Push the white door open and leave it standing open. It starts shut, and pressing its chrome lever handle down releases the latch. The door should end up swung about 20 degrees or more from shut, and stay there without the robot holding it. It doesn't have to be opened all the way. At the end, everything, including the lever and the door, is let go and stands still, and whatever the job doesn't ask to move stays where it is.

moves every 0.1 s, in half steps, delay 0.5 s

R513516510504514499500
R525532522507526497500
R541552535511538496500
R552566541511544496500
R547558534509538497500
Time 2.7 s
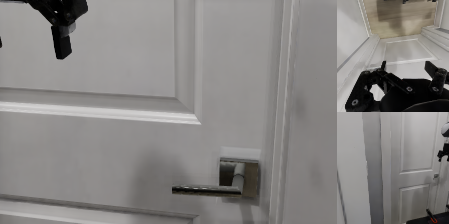C520 R460535382506598517406500533085e388456272

R549560536509540497500
R552560541511542498500
R545552536511536498500
R547556538510538500500
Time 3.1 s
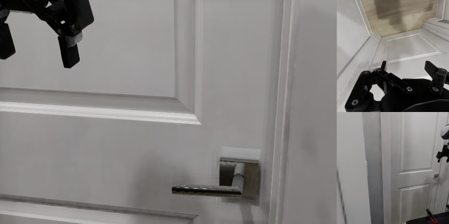C520 R463539385509598520410499544085e389456275

R550560543514542500500
R545552538512536500500
R546558540514538500500
R548562542516540501500
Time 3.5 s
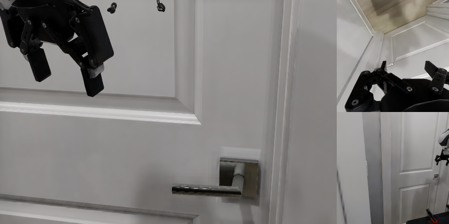C520 R470548390515596523420498561085e392453283

R543554537514536500500
R544560540516538503500
R550562543518540503500
R546552540516534503500
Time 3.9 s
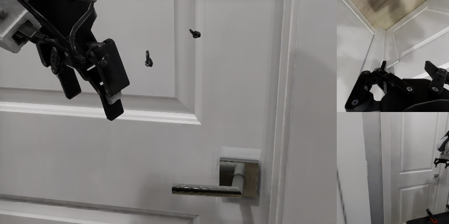C520 R476556396520595526433494574085e396452293

R550558543516536503500
R555560549518540501500
R551550547516534501500
R555558549518536503500
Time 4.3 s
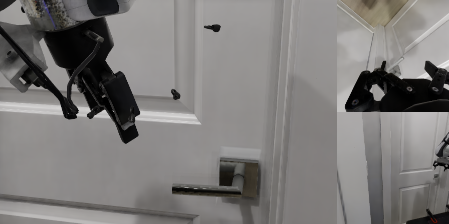C520 R482564401525592529447488584085e401452303

R558562552520538503500
R553554545518534503500
R555560549520534503492
R558564554522536502492
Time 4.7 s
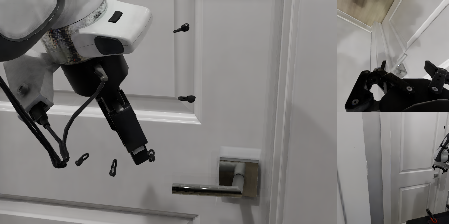C520 R488573405530590532463480591085e406454313

R551554549520532501494
R555562549524536504490
R556566554528540504490
R556568554530542505485
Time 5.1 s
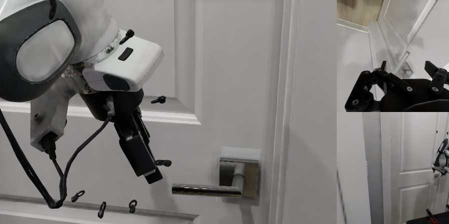C520 R494581410534588534479472594084e412458324

R558570552530542505493
R551562547522530504491
R546552542514518502500
R539536535508510501487
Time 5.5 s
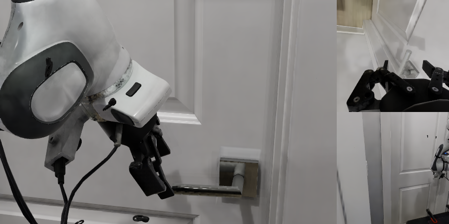C520 R500590415539584537496462592072e418464335

R534522528506506501489
R527510523506506501460
R519504517506504501460
R514506514502500498460
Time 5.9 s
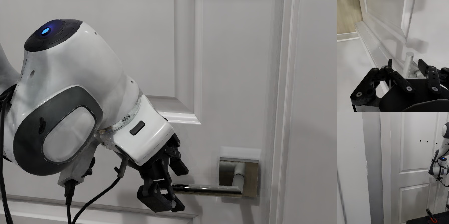C520 R505600421544581539512451587059e424472344

R512512512500496498464
R517534505491484491473
R522554502484474485481
R531568499479464482481
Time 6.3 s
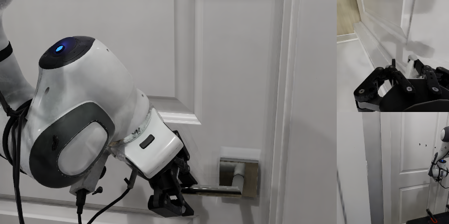C520 R508604423545580539514450586042e428477348

R539576496477460480481
R545572497477462480490
R549568496479464480490
R548554504482470483490
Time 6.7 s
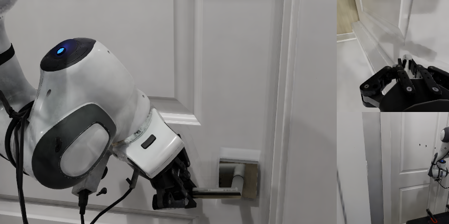C520 R509604424545580540511450586020e429478349

R546544514486476486490
R543530533494484489490
R541522549497488491490
R535510569503496494490
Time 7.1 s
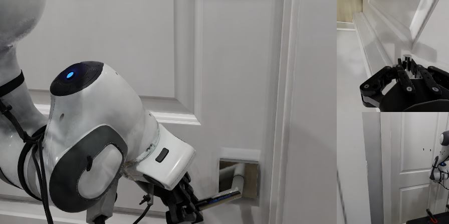C520 R511612424545580541491459591020e433483351

R529500584509502497490
R523496581508504499490
R520488588512508502490
R517482594514512502490
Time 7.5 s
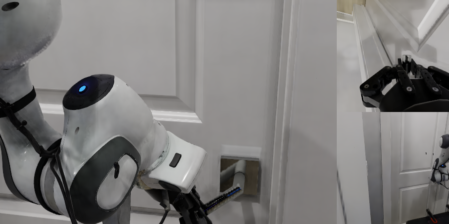C520 R515615427546579542479464591020e435488353

R515478598515512505490
R516474602517512505490
R515474606517512505490
R515472608519512505490
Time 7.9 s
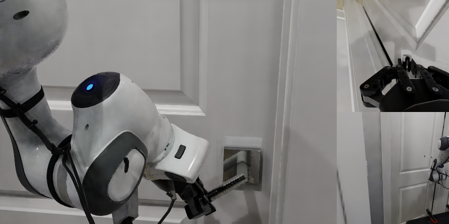C520 R517613438547575546478459589020e435492357

R515480585514510504490
R514484589514506502490
R513488593512504500490
R514488604514502500490
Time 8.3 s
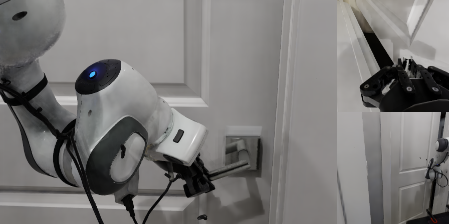C520 R518609449548573549483453586020e433495360

R512492587512502500490
R511496595511500498490
R510500601509496495490
R508502603509496493490
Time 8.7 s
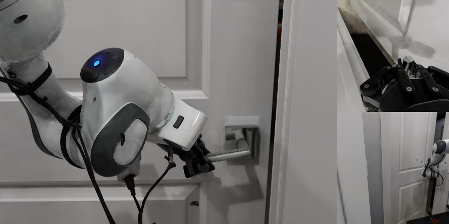C520 R519605461549570553487446583020e432499363

R506502612509494493490
R503500620509492491490
R501502608509494493490
R501500595509496495490
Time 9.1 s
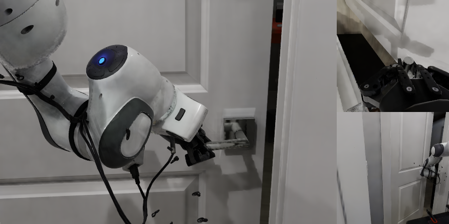C520 R520603472549567556486443581020e432505366

R499500569509498497540
R497498546506498499540
R484484512504500501540
R476466484502502500540
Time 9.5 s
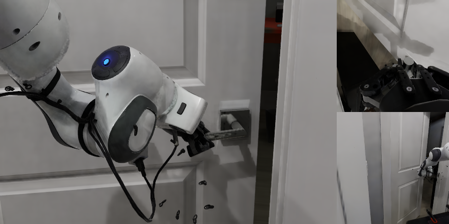C520 R520603484549563559480442579020e431514370

R455436450502502500540
R436414419500502502540
R441428424497502504532
R451448437495502507523
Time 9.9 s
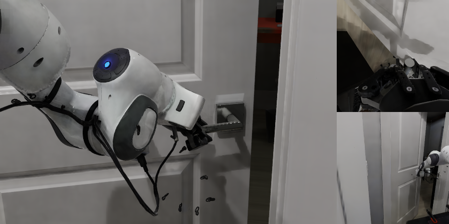C520 R519603492549561562477440577033e430521372

R463472453495500505515
R475486468495500503507
R484494475
R488494484
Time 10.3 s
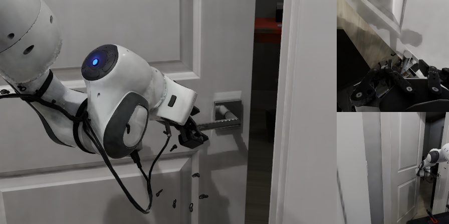C520 R516596489551557564476438575066e428515371

R492492489
R493492495
R496494497
hold
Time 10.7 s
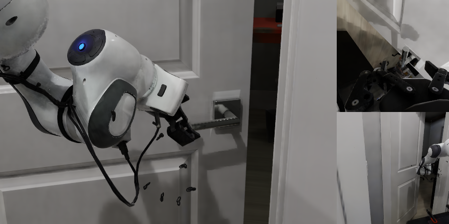C520 R512592484550559563478438575085e426504369

hold
R504502503
R504502503
R504502503
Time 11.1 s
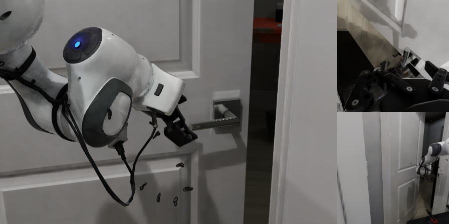C520 R510591482550560563478439576085e425502368

R504502503
R504502503
R504502503
R504502503
R504502503
R504502503
R504502503
R504502503
R504502503
R504502503
R504502503
R504502503
R503500505
R503500505
R501500504
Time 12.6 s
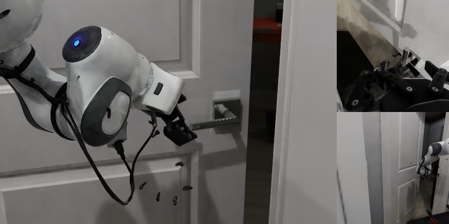C520 R510591482550560563478439576085e425502368

done
